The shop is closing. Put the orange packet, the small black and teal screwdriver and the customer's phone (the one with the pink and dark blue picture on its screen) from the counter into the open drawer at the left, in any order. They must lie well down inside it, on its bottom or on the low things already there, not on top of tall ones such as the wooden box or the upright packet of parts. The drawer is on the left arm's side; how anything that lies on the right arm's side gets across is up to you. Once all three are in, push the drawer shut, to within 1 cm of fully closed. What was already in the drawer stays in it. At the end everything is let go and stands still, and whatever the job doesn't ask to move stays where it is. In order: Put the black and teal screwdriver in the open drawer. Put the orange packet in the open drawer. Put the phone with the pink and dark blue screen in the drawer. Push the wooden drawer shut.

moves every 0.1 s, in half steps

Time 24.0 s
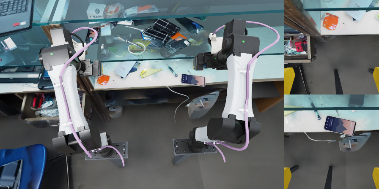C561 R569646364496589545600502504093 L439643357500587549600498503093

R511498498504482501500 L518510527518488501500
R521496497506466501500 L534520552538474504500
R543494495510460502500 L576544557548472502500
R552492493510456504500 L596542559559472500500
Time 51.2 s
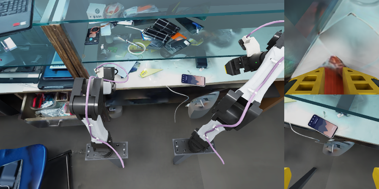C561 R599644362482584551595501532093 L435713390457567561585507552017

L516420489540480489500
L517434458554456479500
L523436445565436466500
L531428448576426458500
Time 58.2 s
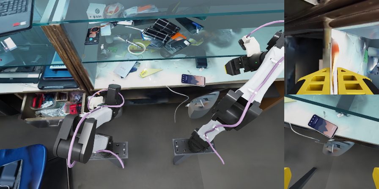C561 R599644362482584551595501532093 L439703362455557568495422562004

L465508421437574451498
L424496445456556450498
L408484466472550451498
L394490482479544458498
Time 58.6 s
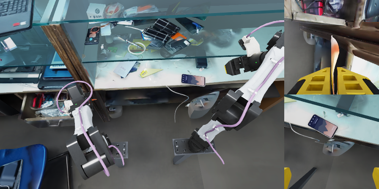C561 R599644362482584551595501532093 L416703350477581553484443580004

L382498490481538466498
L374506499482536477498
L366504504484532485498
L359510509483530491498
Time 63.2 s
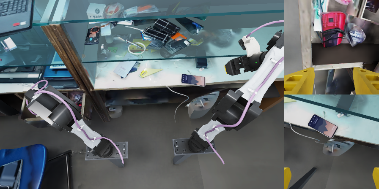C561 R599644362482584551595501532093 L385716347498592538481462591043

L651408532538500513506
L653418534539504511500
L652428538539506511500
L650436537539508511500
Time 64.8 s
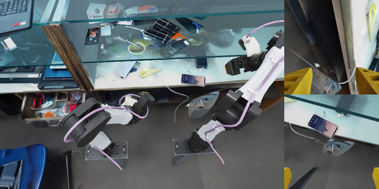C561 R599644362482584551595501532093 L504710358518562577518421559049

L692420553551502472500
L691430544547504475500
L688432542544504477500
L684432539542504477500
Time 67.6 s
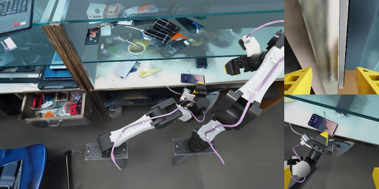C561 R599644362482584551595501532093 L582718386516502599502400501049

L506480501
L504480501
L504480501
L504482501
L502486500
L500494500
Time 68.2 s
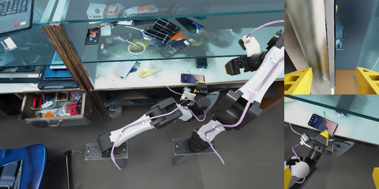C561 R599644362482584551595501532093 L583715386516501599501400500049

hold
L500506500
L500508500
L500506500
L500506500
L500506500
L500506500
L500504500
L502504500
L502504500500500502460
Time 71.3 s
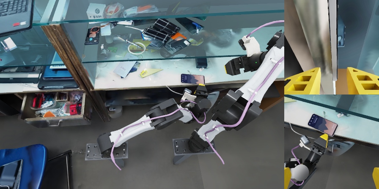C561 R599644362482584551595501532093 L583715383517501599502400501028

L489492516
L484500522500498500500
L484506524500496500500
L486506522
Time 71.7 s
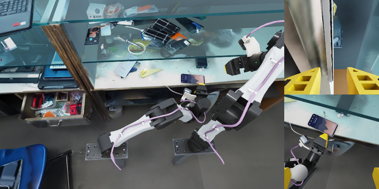C561 R599644362482584551595501532093 L582714384516501599501400500028

L486506520
L491506515
L494506511
L494508511
L494508511
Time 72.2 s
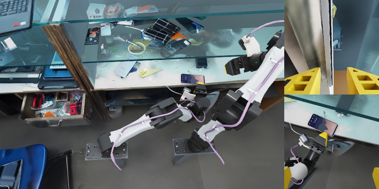C561 R599644362482584551595501532093 L582714385515500599501400500028

L494506511
L496506510
L499506504
L502506500
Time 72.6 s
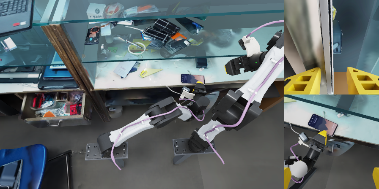C561 R599644362482584551595501532093 L581714386514500599501400500028

L504506499
L505506497
L504506499
L504506499
L504506499
L502506498
L500510498
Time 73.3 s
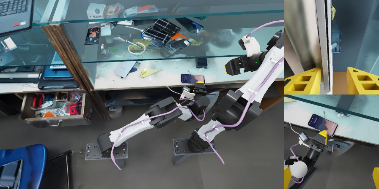C561 R599644362482584551595501532093 L581713386514500599500400500028

L498512498
L498510498
L498510498
L498510498
L498510498
L498510498
L498510498
L498510498
L498510498500500502473
L498510500500500502473
L500508498500500502490
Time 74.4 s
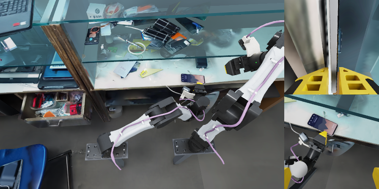C561 R599644362482584551595501532093 L581714386514500599500400500008

L500504498500500502493
L500504500500500502493
L500504500500500502493
L499498492
L501490484
L500490476
L497490469
L499490471
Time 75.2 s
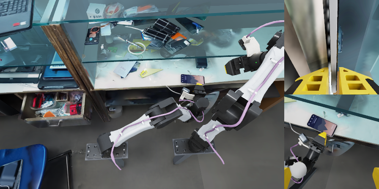C561 R599644362482584551595501532093 L580715384515500599500400500008

L500486478
L500480488
L499480492
L499480492
L499480494
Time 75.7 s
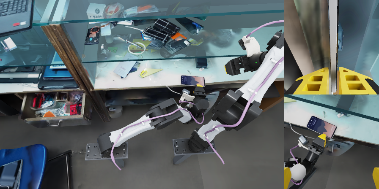C561 R599644362482584551595501532093 L581715383515500599500400500008

L499480494
L501480496
L502482498
L504482501
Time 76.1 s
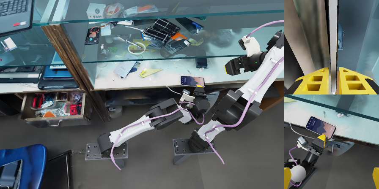C561 R599644362482584551595501532093 L580715382514501599502400500008

L504484503
L502484502
L502486502
L502486502
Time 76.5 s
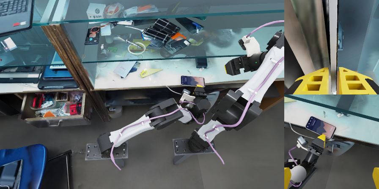C561 R599644362482584551595501532093 L580715382514501599503400501008

L502486502
L502488502
L502488502
L502486502
L502488502
L502488502
L502490502
L502490502
L502492502
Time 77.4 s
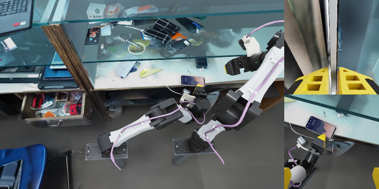C561 R599644362482584551595501532093 L580714382514501599503400501008

L502494500
L502494500
L502494500
L502494500
L502494500
L502496500
hold
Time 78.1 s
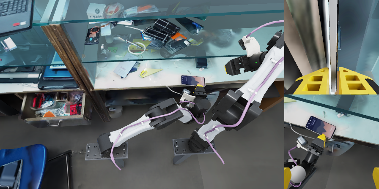C561 R599644362482584551595501532093 L580713382514501599502400500008

hold
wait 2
L502510502
L502520502
L502520502
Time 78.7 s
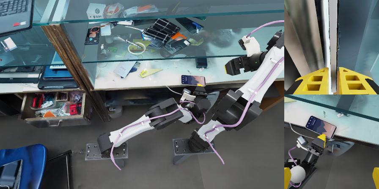C561 R599644362482584551595501532093 L581713382514500599501400500008

L500524500
L498532500497500504526
L496534499497500506526
L496534499497500506519
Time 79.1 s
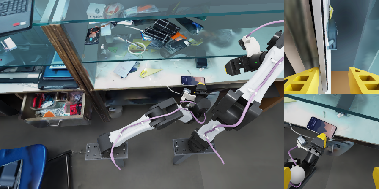C561 R599644362482584551595501532093 L581711382514499599499400499032

L496536499497500506500
L496536499497500506500
L496534499497500506500
L493534505497500506500
L487534514497500506500
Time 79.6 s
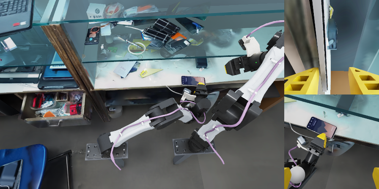C561 R599644362482584551595501532093 L581712382514499599498400499032

L485532520497498506500
L482528525497498506500
L482528525497496506500
L485528520497498506500
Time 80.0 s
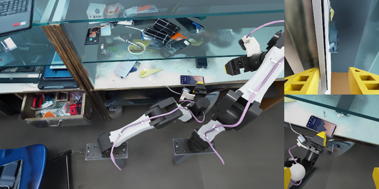C561 R599644362482584551595501532093 L580712384513499599498400499032

L490528512497500508500
L493528505497500508500
L495528505497500508500
L495528505497500508500
L495526505497500508500
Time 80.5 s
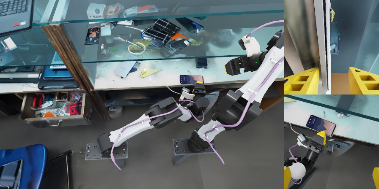C561 R599644362482584551595501532093 L580713385513499599498400499032

L495522505499500508500
L495518503499500506500
L498512502
L500506498
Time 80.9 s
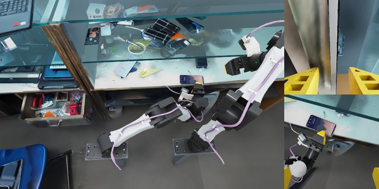C561 R599644362482584551595501532093 L579715386513500599500400500032

hold
hold
L500500498500500502468
L500500498500500502468
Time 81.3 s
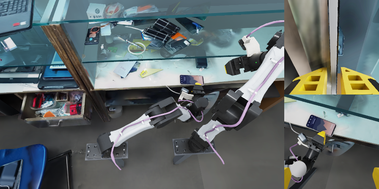C561 R599644362482584551595501532093 L579715386513500599500400500012

L500500498500500502489
L500500498500500502494
L500500498500500502494
L500500498500500502494
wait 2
L505492497491504505494
L507484493485510506494
L502458478475518506494
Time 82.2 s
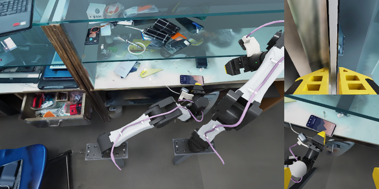C561 R599644362482584551595501532093 L579715385514503599501400503008

L493436466468526507494
L468430440463534506494
L446428422459538501493
L417426415460534497494
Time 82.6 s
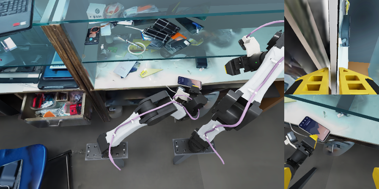C561 R599644362482584551595501532093 L571711376529525592515404522008

L402422419463528494494
L381428437469514489494
L363432459474502485494
L347444478480492486493
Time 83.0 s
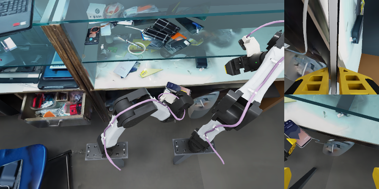C561 R599644362482584551595501532093 L550706364535544583524411538008

L341456483482486489494
L341462481481486491494
L344466478481488493494
L344470474481490495494
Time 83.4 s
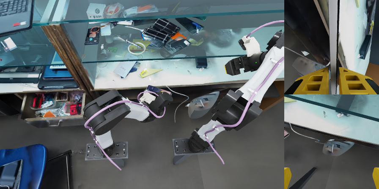C561 R599644362482584551595501532093 L522705361529556578524417550008

L343478471480492497494
L346486466480496499493
L346494462479500503493
L355494459480502501494
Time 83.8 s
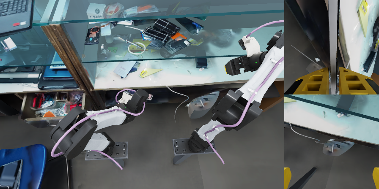C561 R599644362482584551595501532093 L495703357524565572521424562008

L361496458480506501494
L367494461482506499494
L370494464482506497494
L370494468486504498494
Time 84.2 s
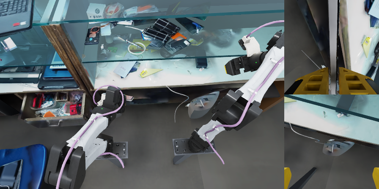C561 R599644362482584551595501532093 L467702353518572567515431571008

L371490474488502496494
L369482484492498499494
L368468498496496499494
L359462509497492504494
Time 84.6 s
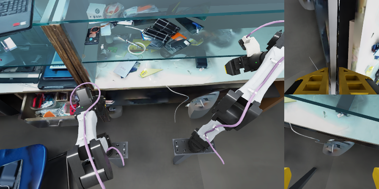C561 R599644362482584551595501532093 L441704349510580559503441580008

L348468509495486507494
L345476506492486509494
L342476508494486509494
L347486517494492509494
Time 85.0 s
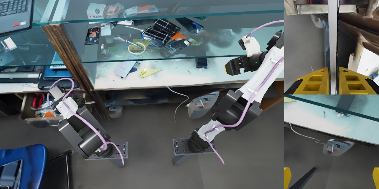C561 R599644362482584551595501532093 L417704349503586552493449585008

L354496524495500507494
L362508538495508507494
L362516548497512508494
L373534556502512511494
